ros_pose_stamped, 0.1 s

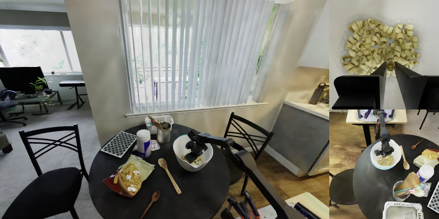R 564 96 71, 29 -5 -96, 38 -91 17, 13. Camera -83 519 810, 87 -25 -42, -27 -96 1
pose: {position: {x: 0.5645, y: 0.0959, z: 0.0713}, orientation: {x: 0.968, y: 0.203, z: 0.138, w: 0.057}}
gripper: {position: 0.0126}

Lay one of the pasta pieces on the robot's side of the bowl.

pose: {position: {x: 0.5614, y: 0.0966, z: 0.0835}, orientation: {x: 0.968, y: 0.204, z: 0.137, w: 0.056}}
gripper: {position: 0.0095}
